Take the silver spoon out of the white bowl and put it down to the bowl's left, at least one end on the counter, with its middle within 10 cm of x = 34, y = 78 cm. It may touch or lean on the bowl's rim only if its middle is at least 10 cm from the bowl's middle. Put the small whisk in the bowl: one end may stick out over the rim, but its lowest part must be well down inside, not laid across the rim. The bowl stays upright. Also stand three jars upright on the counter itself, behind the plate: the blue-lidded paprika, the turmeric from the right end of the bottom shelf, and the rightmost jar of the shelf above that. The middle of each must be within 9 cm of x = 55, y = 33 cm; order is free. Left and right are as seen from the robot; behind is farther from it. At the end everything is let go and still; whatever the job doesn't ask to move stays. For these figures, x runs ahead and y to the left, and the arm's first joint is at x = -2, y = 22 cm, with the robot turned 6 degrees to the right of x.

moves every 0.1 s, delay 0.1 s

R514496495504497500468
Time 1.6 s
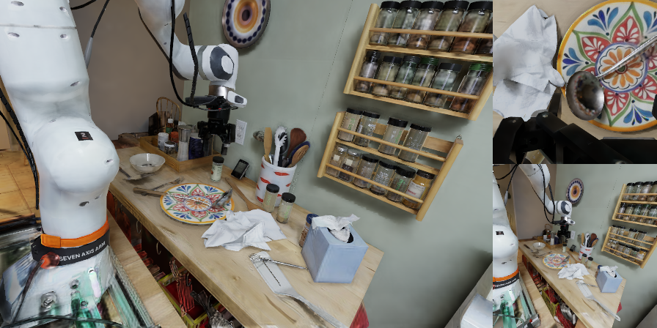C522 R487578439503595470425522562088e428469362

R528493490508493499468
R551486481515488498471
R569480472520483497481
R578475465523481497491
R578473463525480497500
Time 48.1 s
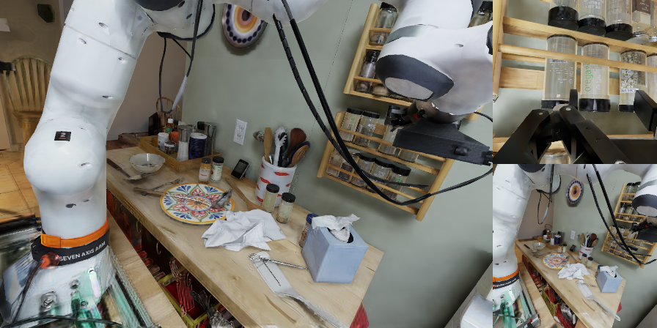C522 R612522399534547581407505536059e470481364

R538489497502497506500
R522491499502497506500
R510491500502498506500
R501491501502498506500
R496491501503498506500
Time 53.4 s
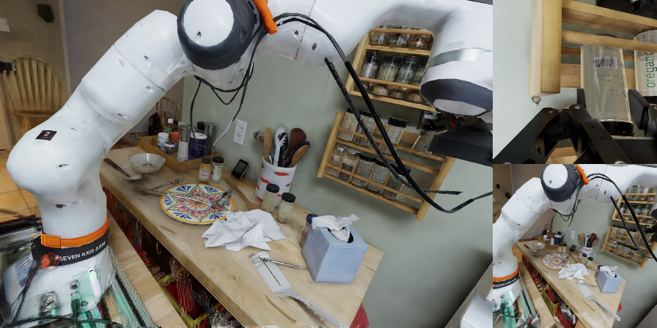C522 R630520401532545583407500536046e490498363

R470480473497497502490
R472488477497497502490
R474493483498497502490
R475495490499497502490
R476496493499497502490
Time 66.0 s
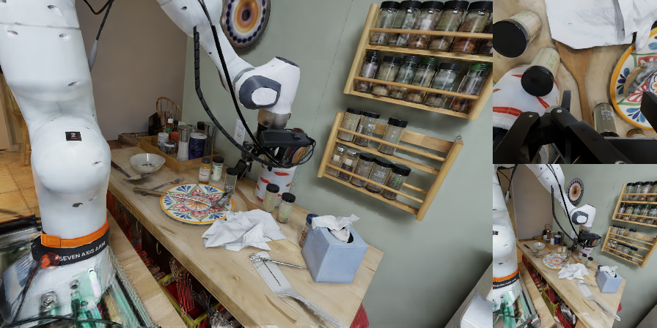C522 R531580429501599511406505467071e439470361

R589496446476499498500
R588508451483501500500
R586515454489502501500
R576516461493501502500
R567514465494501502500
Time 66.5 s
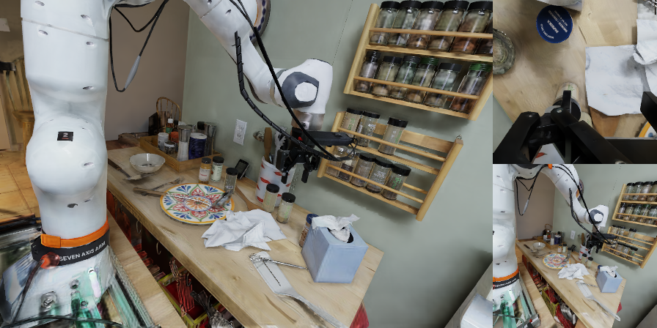C522 R559582413505600494407503464071e453474368

R554508473495501502500
R543504479496501502500
R529499485497501502500
R518496489497501502500
R510494491497501502500
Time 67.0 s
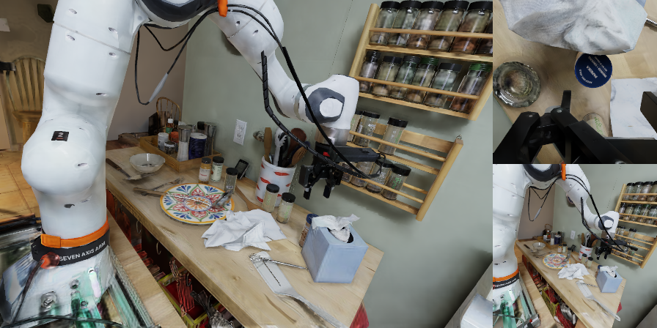C522 R572587408506600492407502464071e463479371

R506493491498501502500
R505493491498502502500
R505494491498502502500
R505495492498502502500
R504497494
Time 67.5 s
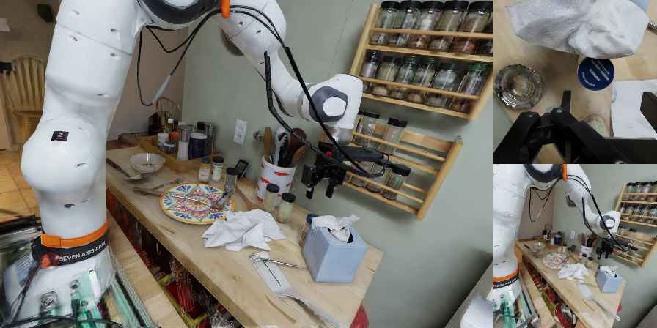C522 R573585407504600491407501464071e464480372

R503500496
R501501498
hold
hold
hold
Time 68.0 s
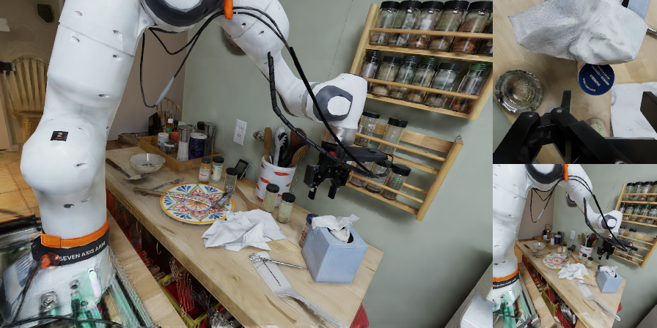C522 R574585406503600491406500465071e466481372

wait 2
R499514501
R500529501
R500529501
R501537502
R502541502
R501540501
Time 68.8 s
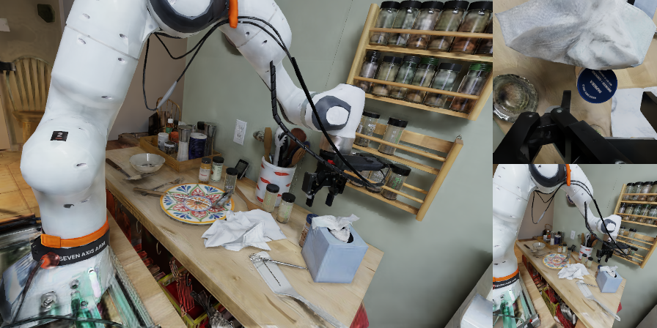C522 R574594406501599489406497465071e469483374

R501538501
R501533500501500497500
R501529500501501497500
R501520500502501497500
R500512500502501497500
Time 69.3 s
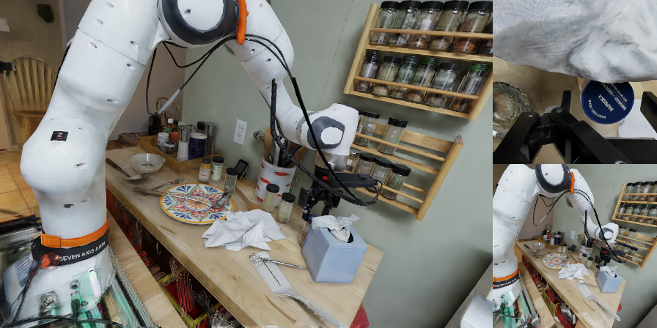C522 R574605405501599489407497464071e473486375

R500506500502501497500
R500503500502501497500
R499502501502501497460
R499502501502501497460
R498502501501501498460
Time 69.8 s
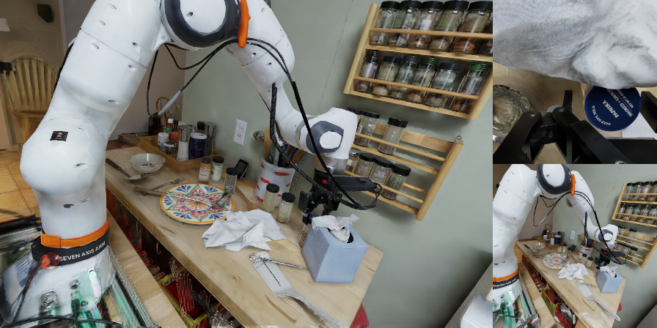C522 R575607405503599489407499464058e473486376

R497501500501501499460
R497499501501501499460
R497499501501501500460
R497499501500500500460
R498499500
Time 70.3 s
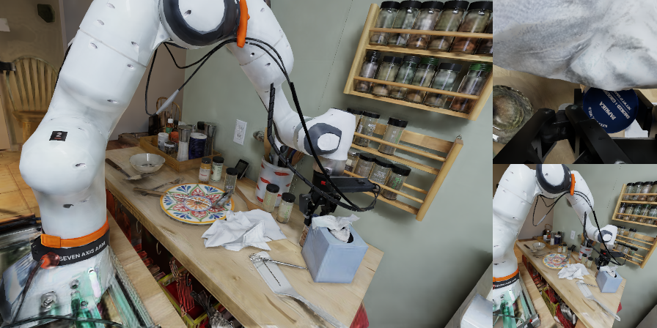C522 R575607405504599490406500465051e473486375

R498499500
hold
hold
R496490505
R493481510
R489469513
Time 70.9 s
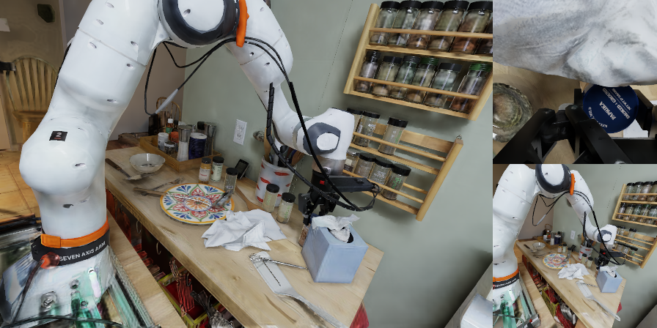C522 R574607406504599491407501465051e472485375

R486459514
R482447511
R479438508
R478436505
R478437503
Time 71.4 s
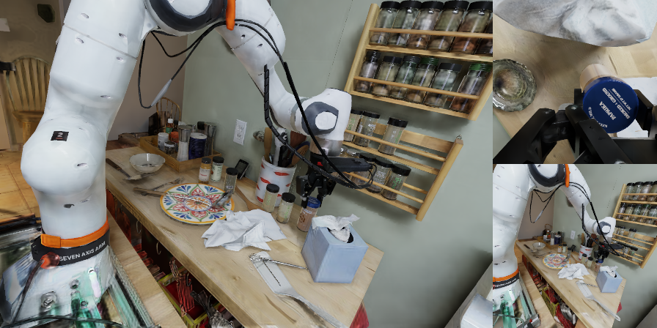C522 R569591412505599491407501464051e465480373

R481448502
R484459501
R489475501
R493487500
R496494500
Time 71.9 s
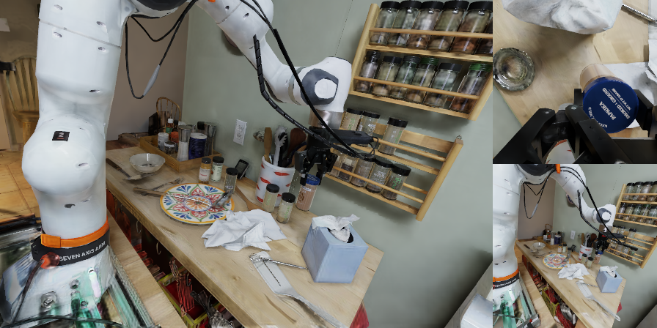C522 R564576412505599491407502464051e457476369

R498497499
R498497500
R500496500
R501496501
R502495500
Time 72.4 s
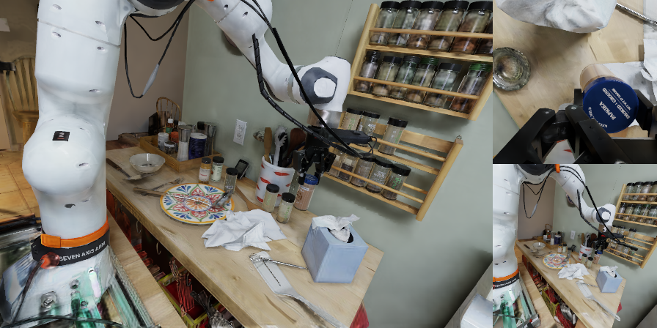C522 R563577412504599490407500464051e457476369

R503496500
R503497500
R503499500
hold
hold
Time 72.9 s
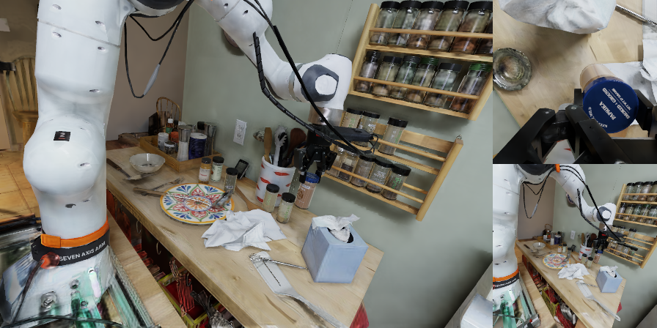C522 R564575412504599490406500465051e457476369

R501502501
R501502501
R501502501
R501502500
R501502500
R501502500
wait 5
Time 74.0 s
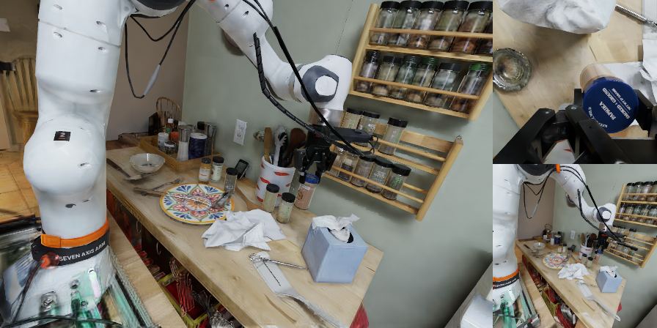C522 R564576412504599490406500465051e456475369

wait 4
R488496506
R476492513501499500490
R454485524502498501490
R433479532502498501490
R415473537503497501490
R404470539504497501490
R401472540504497501490
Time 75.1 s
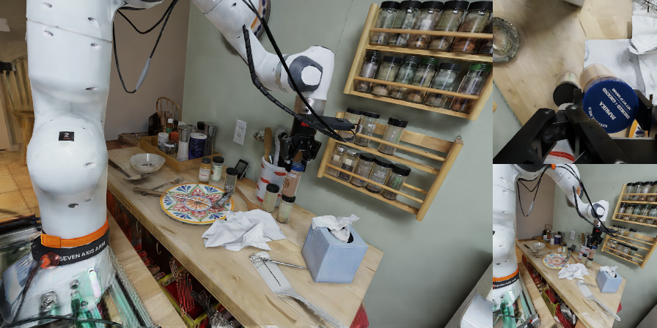C522 R547570425503599491409499459051e448473368

R402475542504497501490
R407482547503495501490
R413488552502494501490
R422496560501492501490
R429502565501491502490
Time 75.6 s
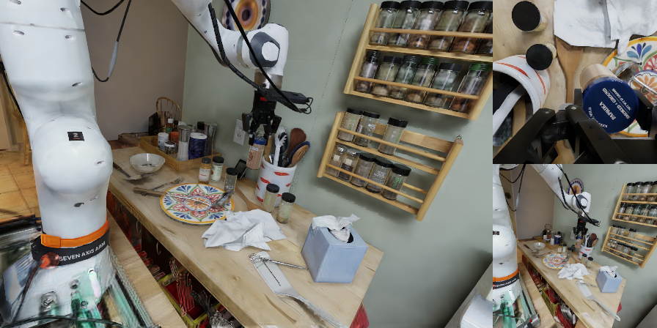C522 R517562446505600493413501450051e436470365

R439507569500490502490
R449510572500489502490
R461518567499491502490
R471526560499492502490
R482537544498495501490
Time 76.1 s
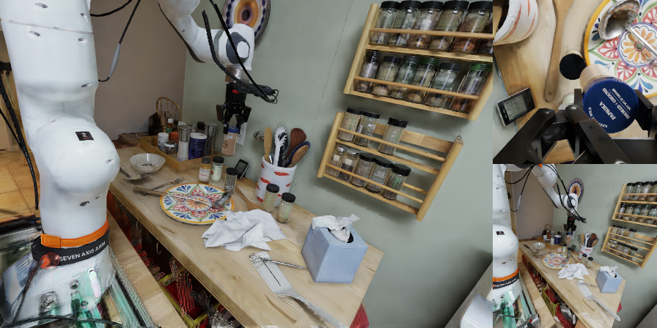C522 R496565470505600493422499437051e437472371

R490543533499497500490
R497549522
R500551515
R500551509
R499552505
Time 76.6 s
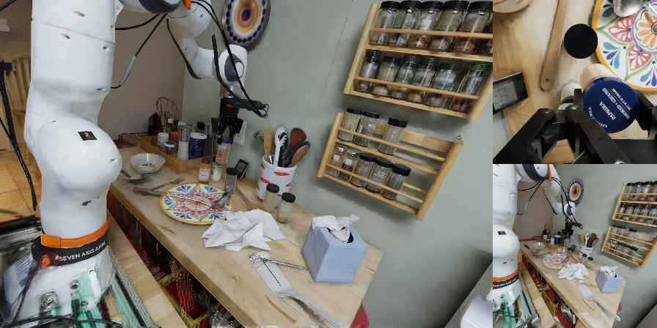C522 R494582478503600491424497435051e444475381

R497552502
R496552500
R496546500
R495540499
R496530499
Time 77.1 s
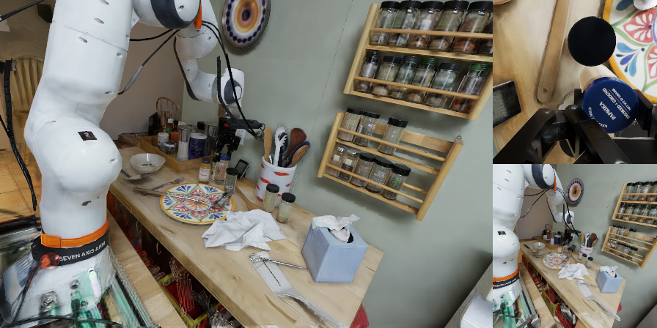C522 R494600479503600491424496435051e449479387

R496522499
R497517499
R497515499
R497511499
R497507498
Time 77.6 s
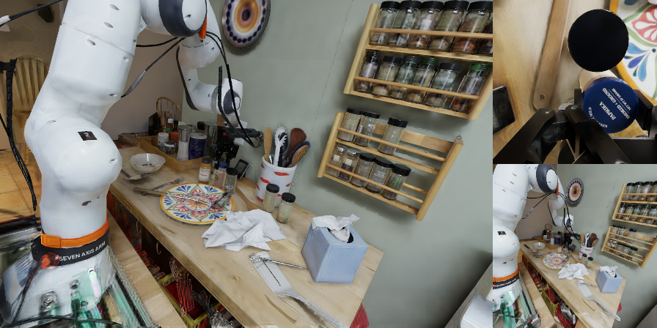C522 R494607479503600491424496435051e452481390

R497504498
R497503498
R497503498
R497503498
R496503497
